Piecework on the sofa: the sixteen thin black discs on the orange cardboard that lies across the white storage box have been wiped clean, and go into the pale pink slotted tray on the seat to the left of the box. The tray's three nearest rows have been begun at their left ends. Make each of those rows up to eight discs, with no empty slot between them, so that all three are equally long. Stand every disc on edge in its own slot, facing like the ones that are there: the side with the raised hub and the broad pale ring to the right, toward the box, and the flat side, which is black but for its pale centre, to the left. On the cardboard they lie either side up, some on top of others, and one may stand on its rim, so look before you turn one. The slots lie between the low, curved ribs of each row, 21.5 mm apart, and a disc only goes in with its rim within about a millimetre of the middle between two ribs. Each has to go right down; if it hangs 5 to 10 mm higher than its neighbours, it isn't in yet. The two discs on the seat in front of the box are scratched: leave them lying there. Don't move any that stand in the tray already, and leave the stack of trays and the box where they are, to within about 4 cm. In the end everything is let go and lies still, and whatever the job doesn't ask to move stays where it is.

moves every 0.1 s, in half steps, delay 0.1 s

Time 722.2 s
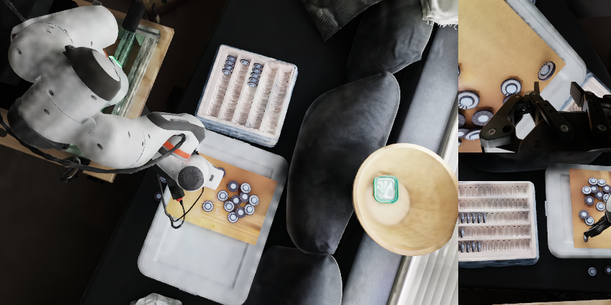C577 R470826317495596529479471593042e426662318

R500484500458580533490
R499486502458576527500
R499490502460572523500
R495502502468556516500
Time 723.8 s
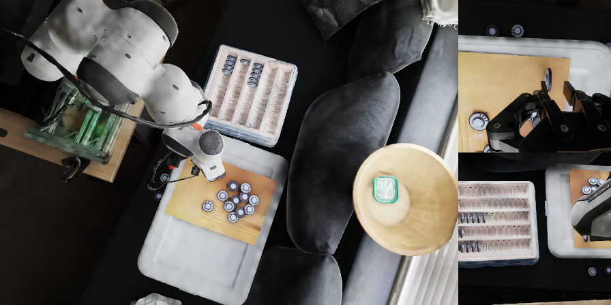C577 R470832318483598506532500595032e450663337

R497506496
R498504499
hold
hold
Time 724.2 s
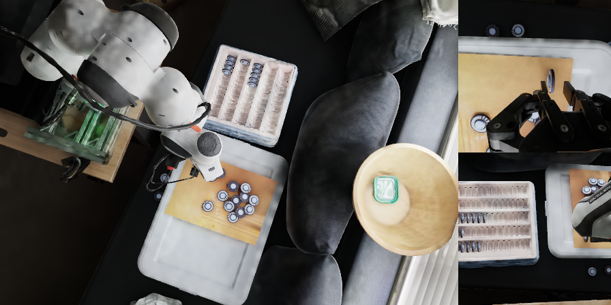C577 R469833318484598506533500594032e450664337

hold
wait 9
R501498503500500500468
R501498503500500500468
R499498502500500500470
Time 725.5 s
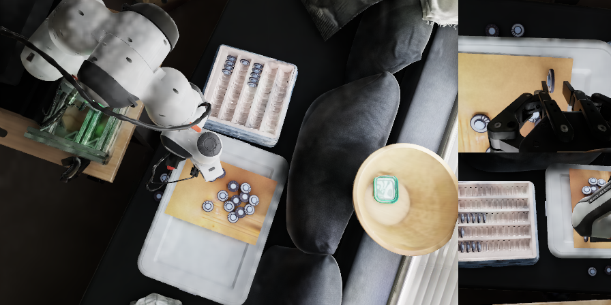C577 R469833318484598506533500594025e450664336

R500498500500500500481
R500498500500500500491
R500498500500500500494
R500498500500500500494
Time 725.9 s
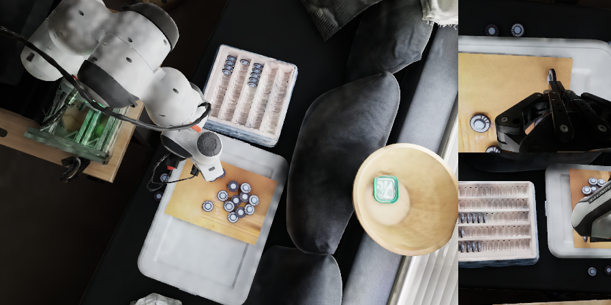C577 R469833318484598506533500594006e450664337

R500498500500500500494
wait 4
R500482500
R500466500
R499442506
R496420513
R502422547500500500495
R508430577499500497495
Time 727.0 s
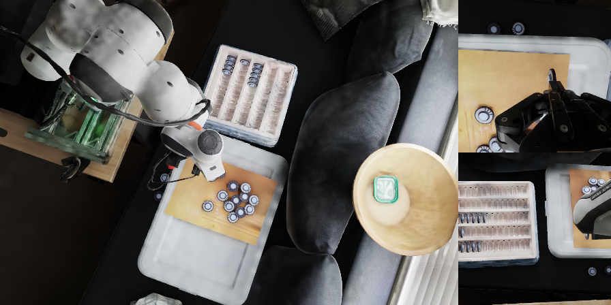C577 R471827318485599506533500594006e447659339

R518462624498500495495
R526492659498498495495
R534516680497498492495
R537530686495498491495
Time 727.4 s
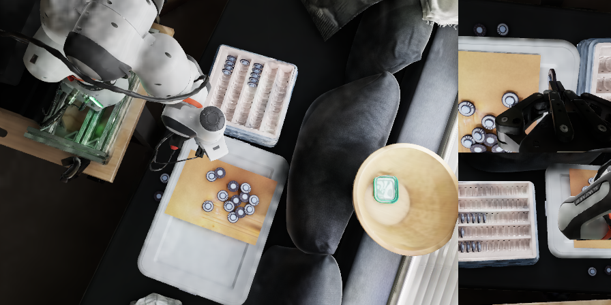C577 R476822335488599505533499594006e447654349

R539538683494498488495
R540544676494498488495
R542548673496500489495
R543550669496500489495
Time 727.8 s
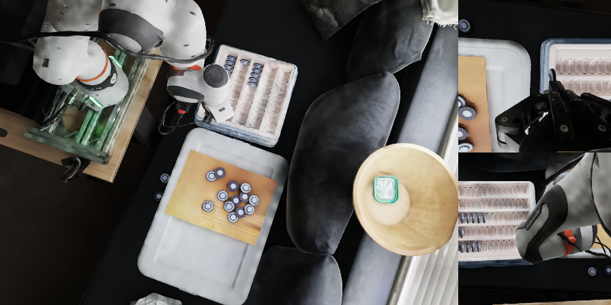C577 R483826367494600503531499595006e455657368

R547552662495500491495
R550556655495500491495
R549560639496500494495
R549564625496500494495
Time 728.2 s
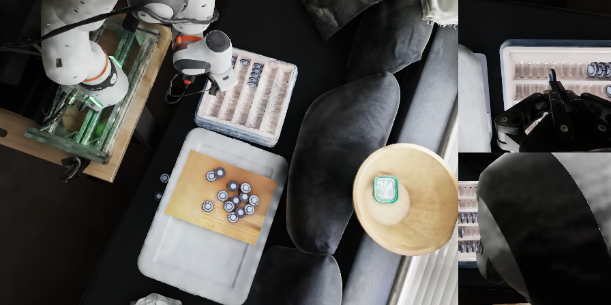C577 R488830390498600501530499595006e459662384

R543568600
R539572581
R531572555
R526572534
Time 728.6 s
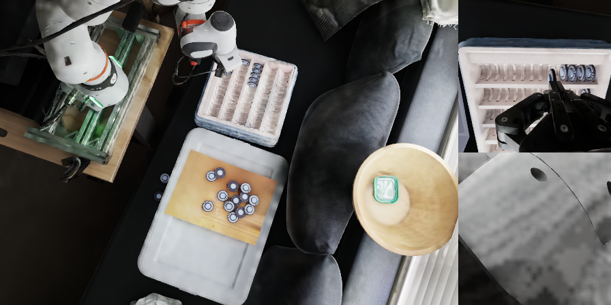C577 R493836408500600501530499595006e462669397

R516564512
R512558497
R509544491
R507534490
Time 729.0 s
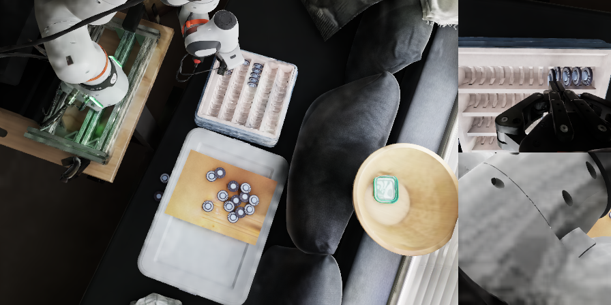C577 R495843412500600501530499595006e464675401

R507524490
R507518490
R507516490
R505516489
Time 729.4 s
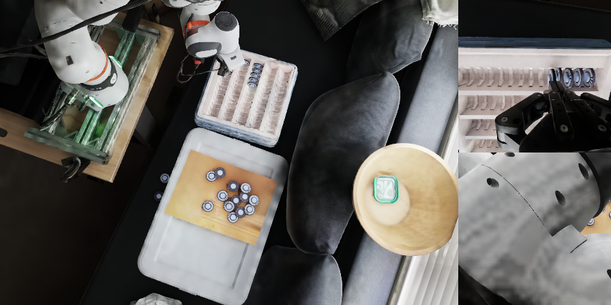C577 R495845412500600501530499595006e465677401

R504514491
R503512495
R503506499
hold
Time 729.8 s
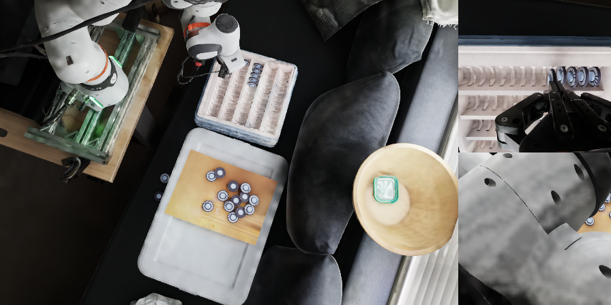C577 R496847410500600500531500595006e466679401

hold
hold
hold
hold
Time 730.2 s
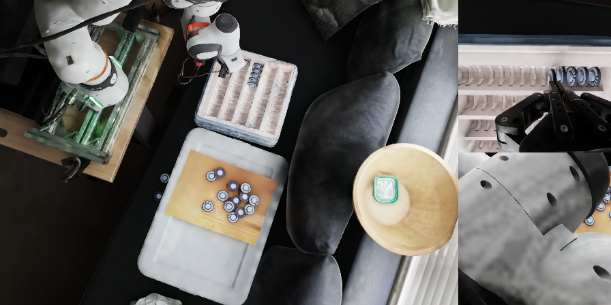C577 R496847411500600500530500595006e466679402

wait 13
R496498498
R496498498
R496500498
hold
R500506500
R502510501
R502510501
R502510501
R502510501
R502510501
R502510501
R502510501
R502510501
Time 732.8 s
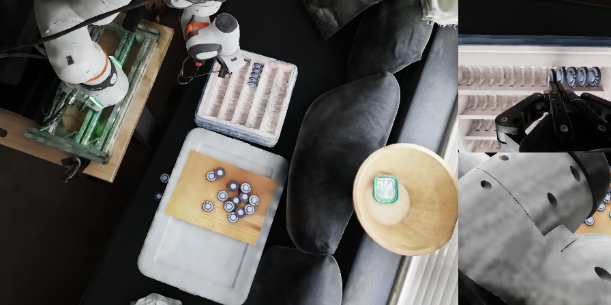C577 R496847411500600500530500595005e466679402

R504508502
R505506503
R505504503
R504502502
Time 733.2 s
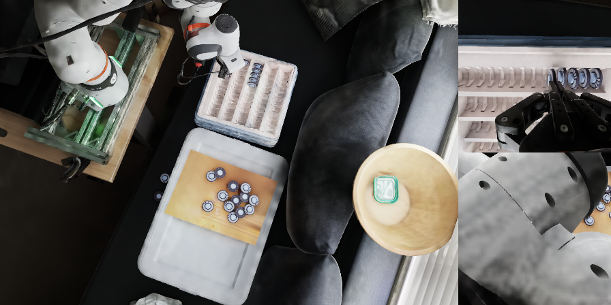C577 R496848411500600500530500595005e466680402

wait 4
R500502500
R500506500
R500508500
R502512501
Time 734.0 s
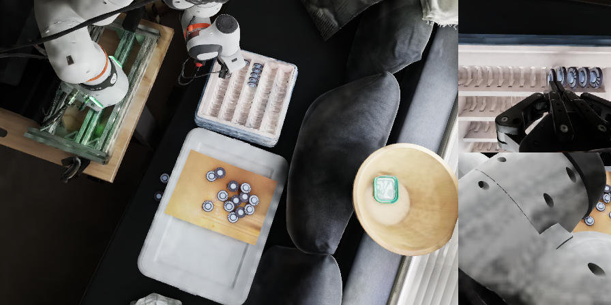C577 R496848411500600500530500595005e466681402

R502512501
R502512501499500502495
R502512501
R502512501
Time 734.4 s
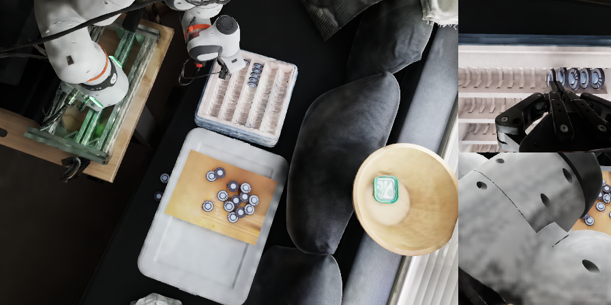C577 R496850411500600500530500595005e467682402

R500514500
R500516500
R500520500
R500526500
R500524500
R500524500
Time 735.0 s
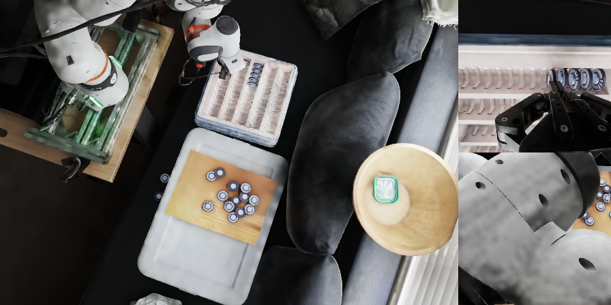C577 R496851411500600500530501595005e467683402

R502520501
R502512501
R504506500
hold
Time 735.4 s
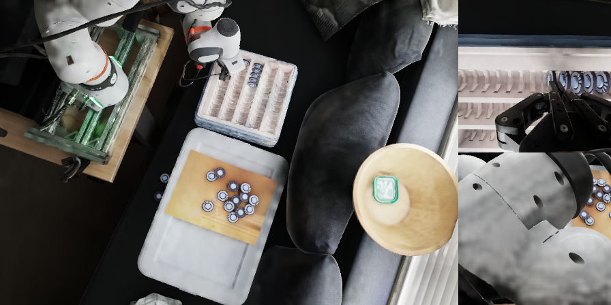C577 R496853411499600499530501595006e468685403

hold
hold
R502500501499500502514
R502500501499500502506
R502500501499500502505
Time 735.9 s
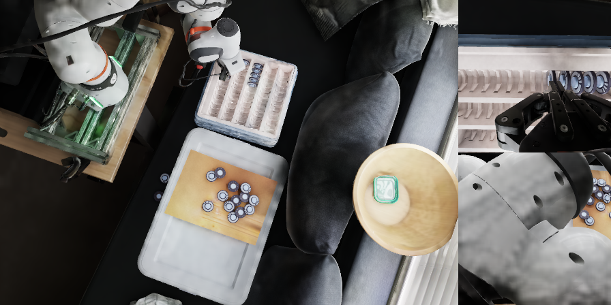C577 R496853411499600499530501595010e468685403

hold
R496500500
R491500500
R492498498
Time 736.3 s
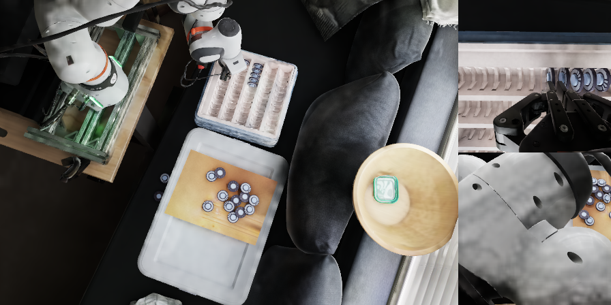C577 R497854411499600499531501595011e468686403

R494498499
R496498500
R497496501
hold
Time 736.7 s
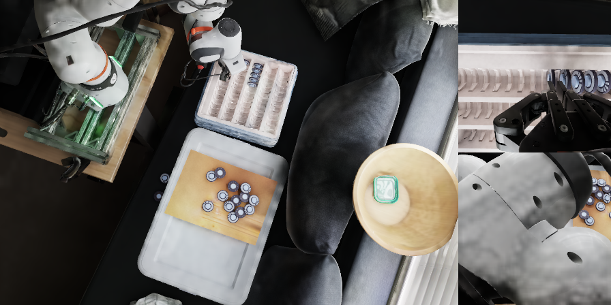C577 R497854411498600499531501595011e468685403

R499488502
R499480502
R498462499
R497446496501502498500
R494430475505512498500
R488420455508524497500
R484418417516542494500
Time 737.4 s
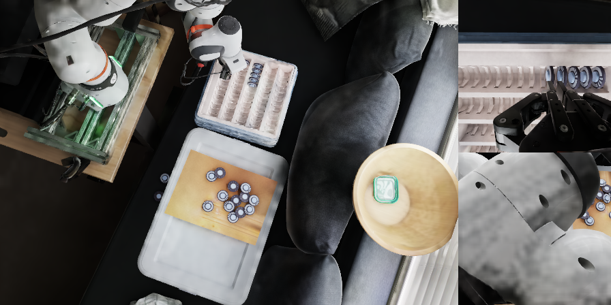C577 R497850410499600500533501595011e467682400

R482420389522558491500
R478428361528574489540
R474436341532584489540
R475438339534586490540
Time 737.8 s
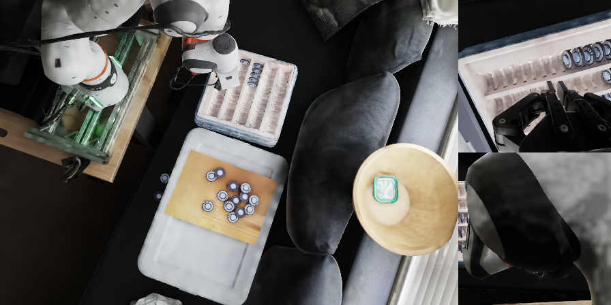C577 R496841394503600509558491581018e467675378

R477440345536584490530
R482438352537584493520
R484436357537582496511
R487436361540580499500
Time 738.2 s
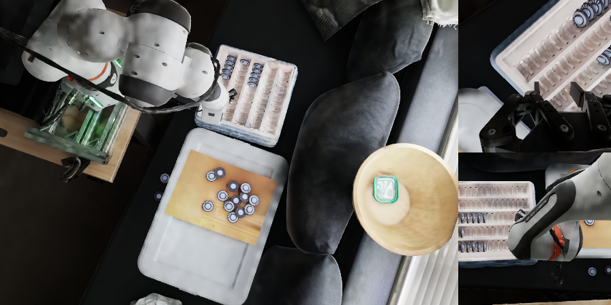C577 R492835366514596524589477540053e453673335

R486438362541578502500
R487440361544576505500
R489442360545576508500
R495452358546572511500
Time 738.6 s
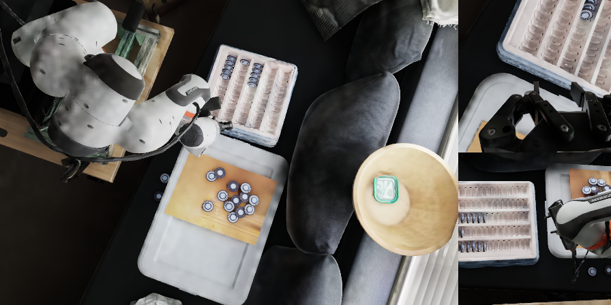C577 R489828347521591535597476502053e430672313

R500460356546572511500
R504476358547568513500
R510490358549566514500e426536469
R515508367547562513500e457550469
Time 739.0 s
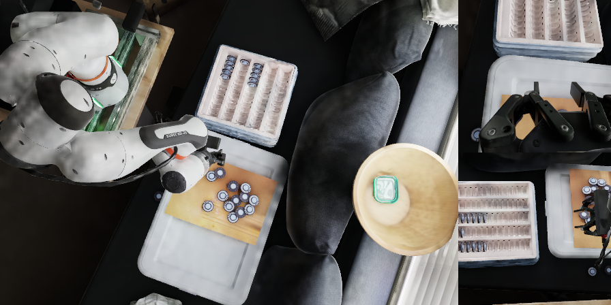C577 R484823324528584546593488464053e407672304

R519520372545556513500
R519534400535544510500
R520542425528536507500
R521540461519524502500
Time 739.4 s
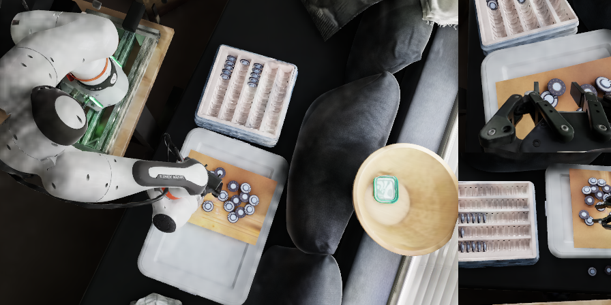C577 R484825306535577554581505441053e402678301

R522536486511514501500
R521522499505506498500
R516510503
R512504497
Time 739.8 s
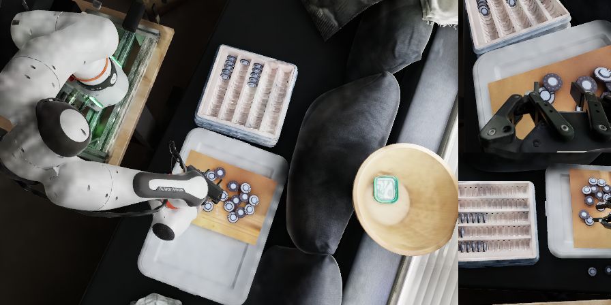C577 R485829304538574556577509436053e402684298

R510500494
R511500492
R509500491
R509500491
R508500493
R508500493
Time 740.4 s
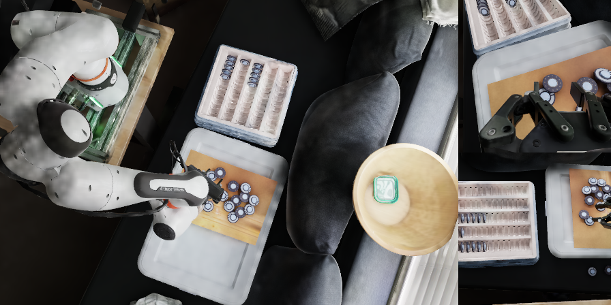C577 R486829304538574556577509436053e402685298

R506502496
R504502497
hold
hold
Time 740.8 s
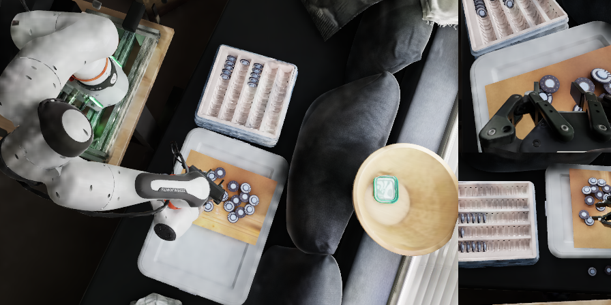C577 R487829303539574556576509436053e402685298

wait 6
R507510508498500499507
R514522518498498499507
R523534531500498500506
R530544539
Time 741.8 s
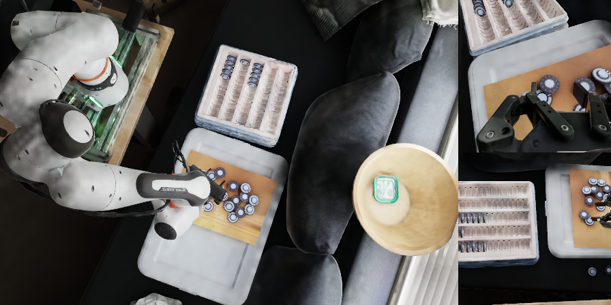C577 R487831304539574555576509435060e403686298

R528546533
R523546526
R513540511
R504534500
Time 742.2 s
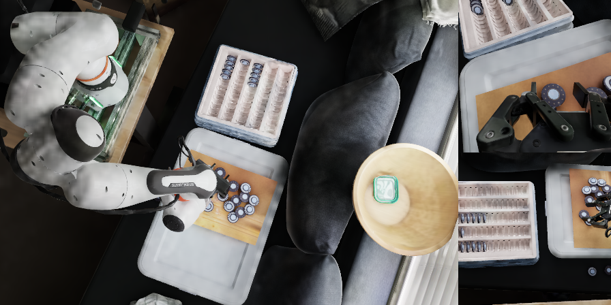C577 R491837310538574556576509436060e407691297

R501526494
R499520493
R501512494
R502504496
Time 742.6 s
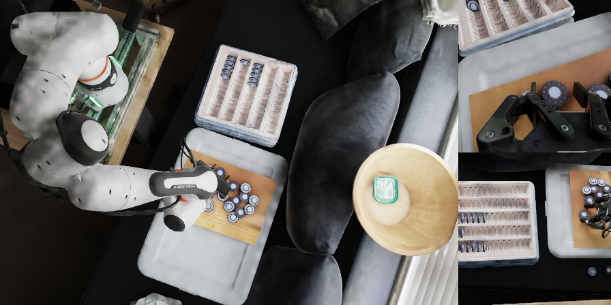C577 R491841310538574556576510435060e408695296

hold
hold
hold
hold
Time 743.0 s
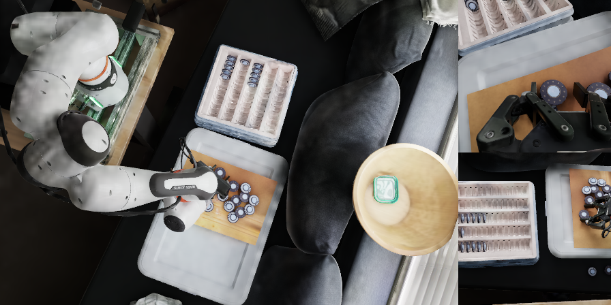C577 R491842309539574556576509435060e408696296

R500498500498498499460
R500498500500500500460
R500498500500500500460
R496500503500500500460
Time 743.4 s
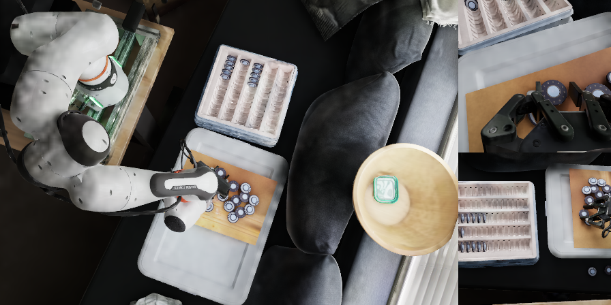C577 R492842309539574555576508436042e408696296

R496500505500500500460
R496500505500500500460
R496500505502500501460
R496500505
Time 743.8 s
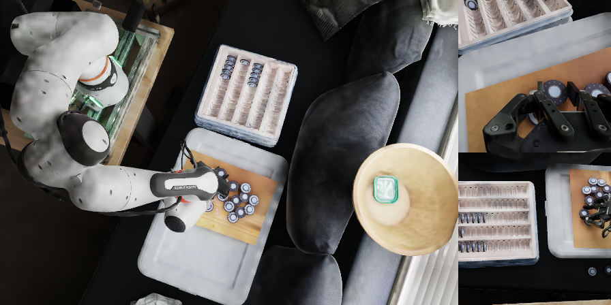C577 R492842309539574555576508436042e408695296

R496500505
R496500505
R496500505
R495486506497500501490
R495470506495498502490
R489452508484496506490
R489434504476496508490
R481430502460492514490
R473432505446490521490
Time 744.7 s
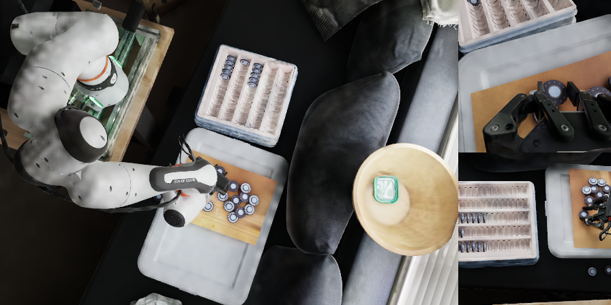C577 R490839310537578551577505437042e410691298

R461448512432484527490
R450462516422482534490
R446468516416480537490
R455470512424480534490
